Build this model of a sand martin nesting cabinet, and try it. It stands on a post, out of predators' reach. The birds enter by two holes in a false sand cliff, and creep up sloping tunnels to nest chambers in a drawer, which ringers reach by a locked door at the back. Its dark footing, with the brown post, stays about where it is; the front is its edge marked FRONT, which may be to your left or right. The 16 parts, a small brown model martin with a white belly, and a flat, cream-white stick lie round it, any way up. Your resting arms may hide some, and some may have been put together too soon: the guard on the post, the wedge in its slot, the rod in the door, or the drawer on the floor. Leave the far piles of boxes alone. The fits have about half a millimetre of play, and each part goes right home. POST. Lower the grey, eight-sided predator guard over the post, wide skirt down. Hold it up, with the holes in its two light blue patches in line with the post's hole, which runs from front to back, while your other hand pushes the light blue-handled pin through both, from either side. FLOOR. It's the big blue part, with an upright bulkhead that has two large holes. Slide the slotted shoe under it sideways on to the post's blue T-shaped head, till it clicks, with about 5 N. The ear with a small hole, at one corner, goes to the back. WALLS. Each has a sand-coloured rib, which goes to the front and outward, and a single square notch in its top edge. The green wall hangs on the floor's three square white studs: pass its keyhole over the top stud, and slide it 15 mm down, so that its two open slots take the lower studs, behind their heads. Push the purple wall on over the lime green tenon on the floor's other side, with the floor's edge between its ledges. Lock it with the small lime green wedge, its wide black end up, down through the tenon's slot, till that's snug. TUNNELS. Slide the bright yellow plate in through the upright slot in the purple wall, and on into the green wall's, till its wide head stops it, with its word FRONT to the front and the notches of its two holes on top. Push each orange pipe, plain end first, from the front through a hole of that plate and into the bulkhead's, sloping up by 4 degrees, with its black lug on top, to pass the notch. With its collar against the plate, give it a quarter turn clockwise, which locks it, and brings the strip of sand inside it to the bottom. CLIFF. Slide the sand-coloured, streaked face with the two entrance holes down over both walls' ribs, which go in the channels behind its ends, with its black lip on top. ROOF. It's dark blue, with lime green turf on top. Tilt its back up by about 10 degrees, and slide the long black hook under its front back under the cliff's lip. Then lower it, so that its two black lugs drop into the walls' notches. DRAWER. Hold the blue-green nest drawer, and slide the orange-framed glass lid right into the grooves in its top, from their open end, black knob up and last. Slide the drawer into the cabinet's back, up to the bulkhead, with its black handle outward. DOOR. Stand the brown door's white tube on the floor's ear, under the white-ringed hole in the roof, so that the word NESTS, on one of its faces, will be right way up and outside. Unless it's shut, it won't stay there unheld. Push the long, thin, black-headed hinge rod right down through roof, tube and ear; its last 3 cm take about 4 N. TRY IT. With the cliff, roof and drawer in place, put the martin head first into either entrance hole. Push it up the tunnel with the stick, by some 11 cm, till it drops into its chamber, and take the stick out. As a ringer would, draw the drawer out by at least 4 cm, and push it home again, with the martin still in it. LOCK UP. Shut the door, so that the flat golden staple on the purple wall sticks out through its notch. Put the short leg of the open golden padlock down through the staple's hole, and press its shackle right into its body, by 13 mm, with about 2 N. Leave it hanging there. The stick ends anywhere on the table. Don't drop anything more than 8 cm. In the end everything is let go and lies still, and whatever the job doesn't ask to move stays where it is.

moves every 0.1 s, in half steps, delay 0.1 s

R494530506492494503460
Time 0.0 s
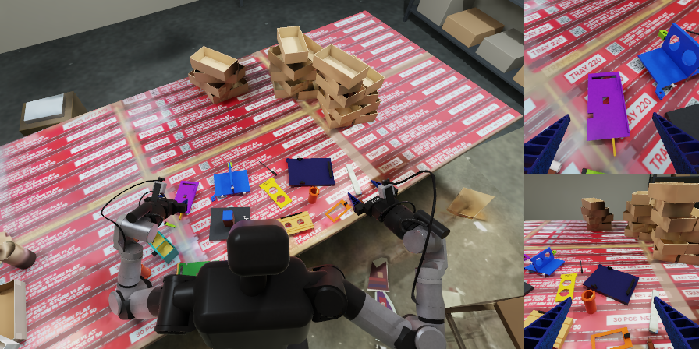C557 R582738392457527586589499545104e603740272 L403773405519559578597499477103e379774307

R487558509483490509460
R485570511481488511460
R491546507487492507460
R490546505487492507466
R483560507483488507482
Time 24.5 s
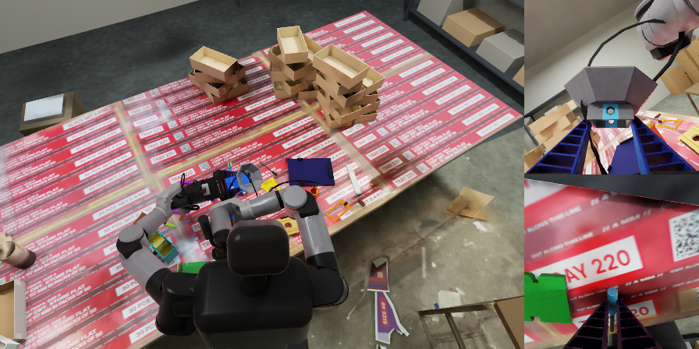C557 R462804340503598483599500516011e522723368 L477742404593463504525555421048e384748344

hold
R502472502
R502442504500504500490
R511440519500518500490
R522454530500532502490
R532476536498536502490
R530490534498536502490
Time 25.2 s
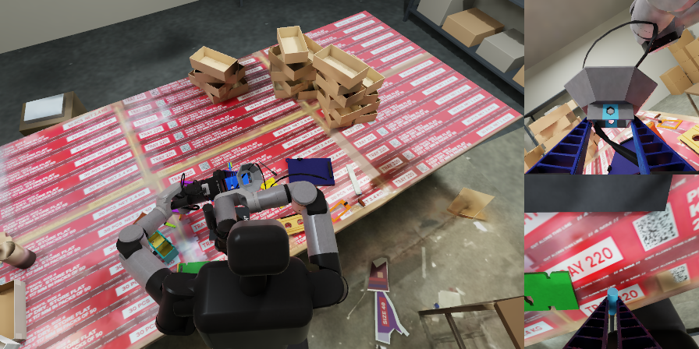C557 R466793345500598483600500499011e529717369 L477742404593463504525555421048e384748343

R532498534498538500490
R532498534498538500490
R532498534498538500490 L480500497516496507490
R532498534498538502490 L460500493529494516490
R532500534498538502490e556512498 L452498493533492518490
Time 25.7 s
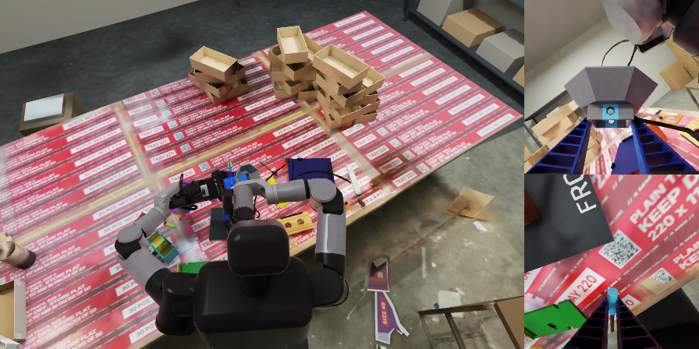C557 R473792355493598483593501463011e544716370 L475743404594466503524562425048e383746343

R532500534498538500490e554512496 L454498493535492516490
R530498532498538500490 L459500491535496516490
R530496536500538502490 L458500493533496516490
R532498536500538502490 L458498495533494516490
R532500536500538500490 L460498493535496516490
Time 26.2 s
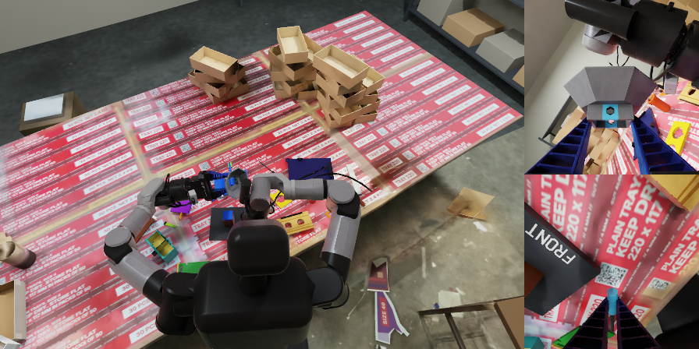C557 R481792365486598486574501432011e557717368 L463743401598482500516585450048e377739338

R532500536500538500490 L465498491535498516490
R532498536498538502490 L467498492535498516490
R532498536498538502490 L467498492535500516490
R532500536500540500490 L468498492535500516490
R532500536500538500490e535508486 L470498492535500516490
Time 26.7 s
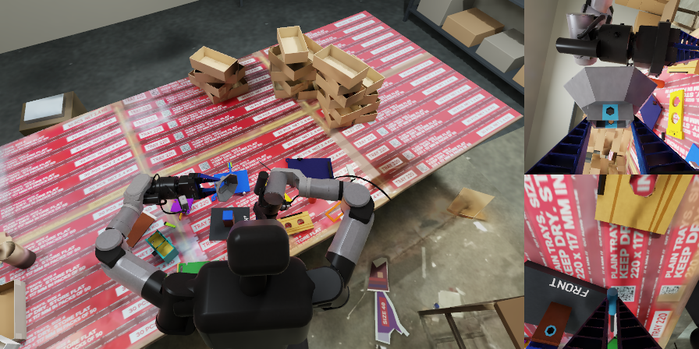C557 R490791375481598491544500410011e568715364 L454744399600498497502598480048e374734335

R532498536498538502490e533512486 L473498490535502516490
R532498536498538502490 L477498490535504516490
R529498538500538500490 L477498490535504516490
R506498532500534500490 L479498490535504516490
R482498529500528500490 L481498489535506516490
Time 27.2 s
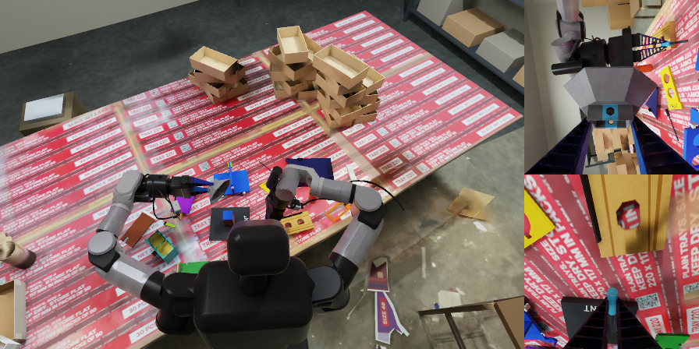C557 R497791384479598497510500401011e575716360 L447744396599515497486598513048e372729331

R481498515500512502490 L485498487533508516490e495492492
R494500504 L487498489533508516490
L489498489533510514490
L489502487533510516490
L491502487535510516490
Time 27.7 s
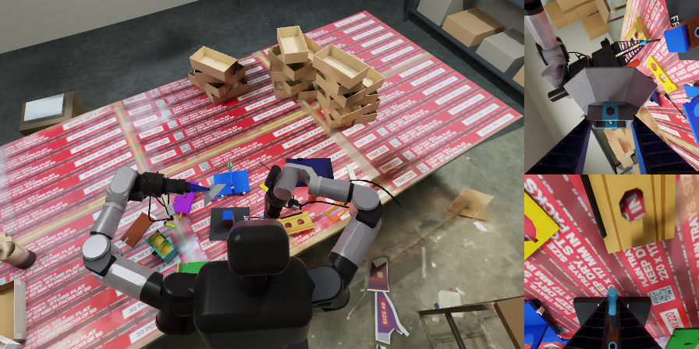C557 R495791387478597499501499400011e574716361 L443745393595531497474586543048e370725328

L493502489533510516490
L497506490533512516490
L497508490533512516490
L501510490533512516490
L503512490533514518490
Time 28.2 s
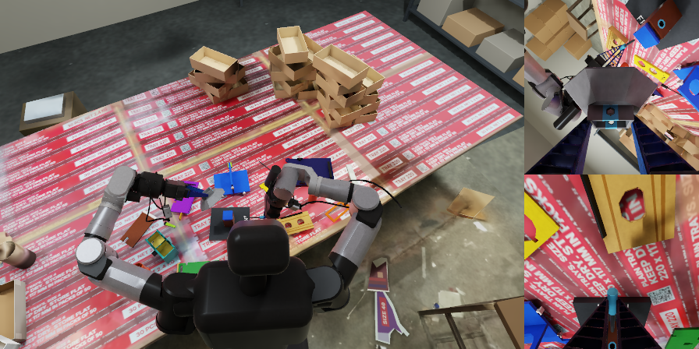C557 R495791387478597499502499400011e574716361 L441747390589546499468564570048e369721325

L507516490531516518490
L509518493531516516490
L515524493529516516490
L517528491529518516490
L523532492529520518490
